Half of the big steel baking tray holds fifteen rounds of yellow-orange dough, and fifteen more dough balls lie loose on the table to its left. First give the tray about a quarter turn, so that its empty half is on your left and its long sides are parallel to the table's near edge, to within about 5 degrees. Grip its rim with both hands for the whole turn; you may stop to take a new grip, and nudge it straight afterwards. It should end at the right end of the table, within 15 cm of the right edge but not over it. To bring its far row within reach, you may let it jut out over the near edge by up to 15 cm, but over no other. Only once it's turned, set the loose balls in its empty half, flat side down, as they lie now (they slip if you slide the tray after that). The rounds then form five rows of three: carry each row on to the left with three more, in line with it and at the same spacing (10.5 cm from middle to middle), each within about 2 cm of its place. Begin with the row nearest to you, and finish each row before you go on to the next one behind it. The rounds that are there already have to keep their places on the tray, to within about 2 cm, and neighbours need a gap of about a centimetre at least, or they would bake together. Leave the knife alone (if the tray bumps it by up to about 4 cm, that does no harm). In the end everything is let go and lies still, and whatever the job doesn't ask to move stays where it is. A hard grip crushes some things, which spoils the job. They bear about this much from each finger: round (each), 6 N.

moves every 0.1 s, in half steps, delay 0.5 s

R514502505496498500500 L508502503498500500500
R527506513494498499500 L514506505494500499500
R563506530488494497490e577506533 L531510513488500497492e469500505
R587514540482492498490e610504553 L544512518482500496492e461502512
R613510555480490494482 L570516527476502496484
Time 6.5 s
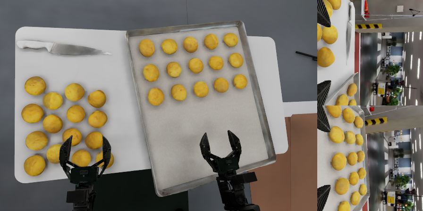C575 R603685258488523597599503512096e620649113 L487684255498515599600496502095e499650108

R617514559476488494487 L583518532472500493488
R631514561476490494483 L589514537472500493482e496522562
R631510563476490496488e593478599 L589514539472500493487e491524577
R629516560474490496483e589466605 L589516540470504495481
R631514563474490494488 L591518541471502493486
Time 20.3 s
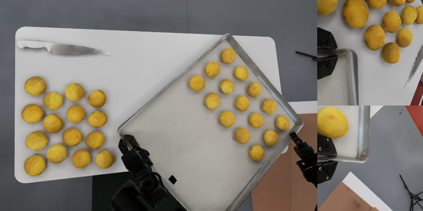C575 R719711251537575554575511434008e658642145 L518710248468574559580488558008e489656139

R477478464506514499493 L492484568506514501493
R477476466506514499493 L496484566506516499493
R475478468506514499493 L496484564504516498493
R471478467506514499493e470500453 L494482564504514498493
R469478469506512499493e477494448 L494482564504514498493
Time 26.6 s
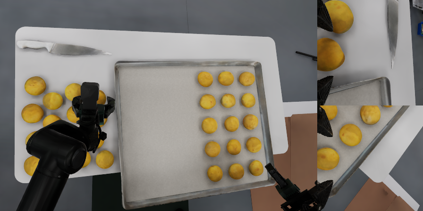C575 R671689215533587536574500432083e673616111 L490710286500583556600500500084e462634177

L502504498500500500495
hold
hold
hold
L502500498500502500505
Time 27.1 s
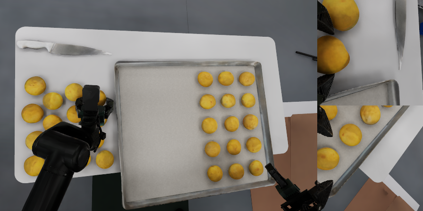C575 R671689215533587536574500433083e673615111 L490717285500583556600500500072e464635176

L502498498500502500505
L500500500500500500496
L500502500500500500494
L500502500500500500494
hold
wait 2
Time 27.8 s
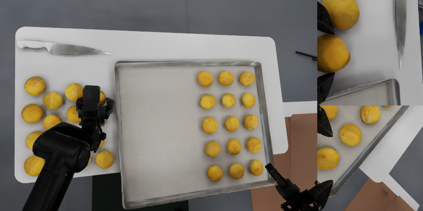C575 R671689215533587536574500433083e673615111 L490717285500583556600500500073e463635176

L500500500500500500504
L500498500
L500500500500500500496
L500502500500500500495
L500500500
L500498498
L500488498
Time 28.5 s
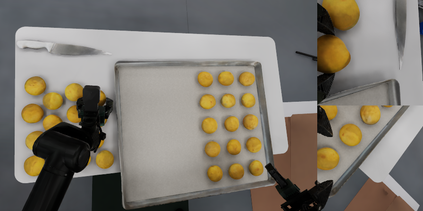C575 R671689215533587536574500433083e673615111 L490717285500583556600500500070e464635176

L500478500
L496448504
L495422506
L495420512
L495434512
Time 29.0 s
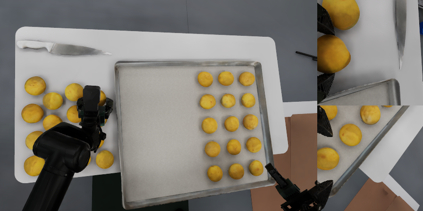C575 R671689215533587536574500433083e673615111 L491717285500583556600500500069e463635176

L495464506
L495482506
L498494504
L498494504
L496494504
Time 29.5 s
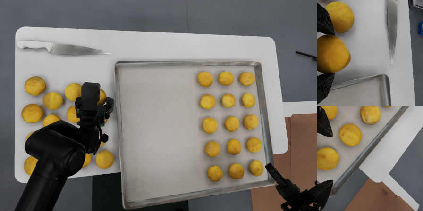C575 R671689215533587536574500433083e673615111 L491705284500583555600500500069e461633176

L496496502
L498496502
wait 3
L513498491500504500500
L526500480500508500500
L559502453500516500500
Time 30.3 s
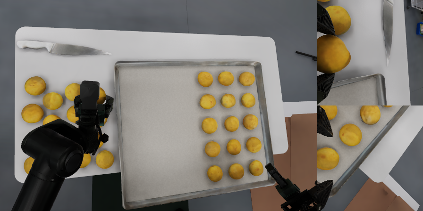C575 R671689215533587536574500433083e673615111 L491701285500583556600500500068e460632176

L585504432498524502500
L608506416498530500500
L613504412500532500500
L613506408498532500500
L615504408498534500500
L615502408500534500500
L617502409500532500500e528528485
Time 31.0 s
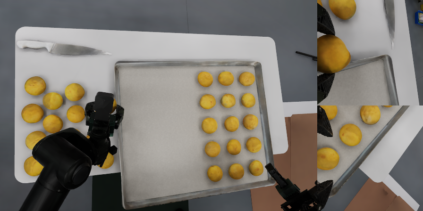C575 R671689215533587536574500432083e673615111 L506700274509583556599500484068e459635172

L619502407498532500500e535530489
L621500409498532498500
L617500411498532498500
L617502407498534498500
L615500408500534500500
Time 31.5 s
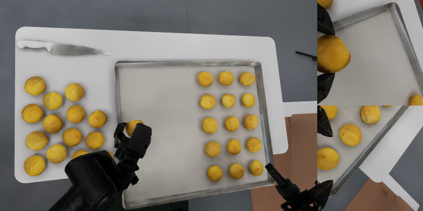C575 R671689215533587536574500432083e673615111 L531700254522583552592501460068e460638167

L617498409500534500500
L619498411500532498500
L615500410500532500500
L609512412498532500500
L602522419498530500500
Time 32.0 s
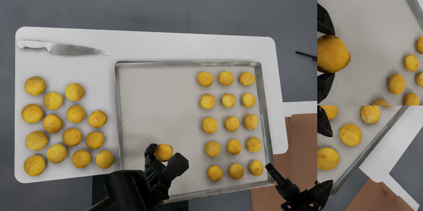C575 R671689215533587536574500432083e673615111 L559700231535583543577500436068e470644167

L559552449500518500500e522498518
L527574474500508500500e497496510
L497574492
L499554490
L500528496498500500515
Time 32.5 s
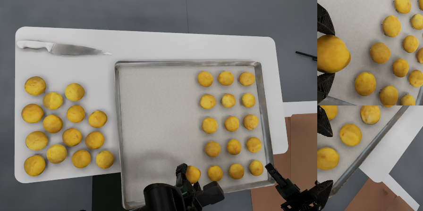C575 R671689215533587536574500432083e673615111 L587701210546583531556500417068e483648170

L498514496498500500515
L500504498500500500512
L498504498500500500506
L500504498
L500504496
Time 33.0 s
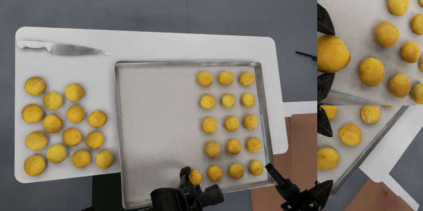C575 R671689215533587536574500432083e673615111 L593715205548583529551500414070e486648172

L500502496
hold
hold
hold
L500480500
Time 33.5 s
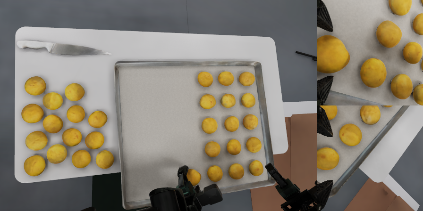C575 R671689215533587536574500432083e673615111 L593716205548583529552500414084e485648172

L500460500
L475432508502494500500
L451414509502490498500
L406444517502482498500
L375482522504476498500
L356504517504472500500
L362502513502474498500
L362502511502474498500
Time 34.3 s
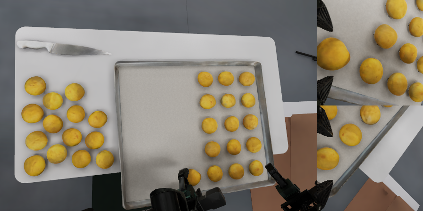C575 R671689215533587536574500432083e673615111 L589707204547583529553500415084e482647170

L360500515502474498500
L360502511502476500500
L358502515504474500500e420410436
L358504511502474500500e429402441
L357506509500474500500
